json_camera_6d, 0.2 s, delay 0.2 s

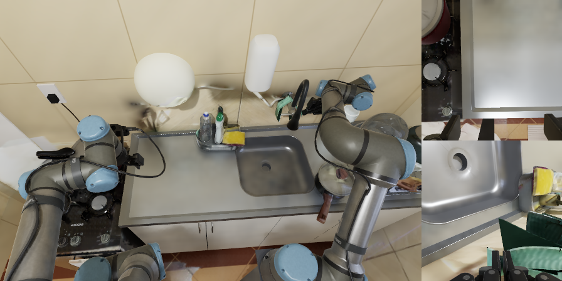R 494 -148 1246, -69 37 62, -72 -44 -54, 7. L -318 103 899, -1 43 90, 100 -5 4, 88. Camera 1146, 0 -57 -82
{"right": {"position": [0.494, -0.148, 1.246], "rotation": [-0.073, 0.819, -0.569, -0.720, -0.438, -0.538], "gripper": 0.007}, "left": {"position": [-0.318, 0.103, 0.899], "rotation": [-0.063, -0.903, 0.424, 0.998, -0.051, 0.038], "gripper": 0.088}}

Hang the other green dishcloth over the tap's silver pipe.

{"right": {"position": [0.494, -0.149, 1.244], "rotation": [-0.073, 0.821, -0.566, -0.721, -0.436, -0.539], "gripper": 0.000}, "left": {"position": [-0.318, 0.103, 0.899], "rotation": [-0.063, -0.903, 0.424, 0.998, -0.051, 0.038], "gripper": 0.088}}
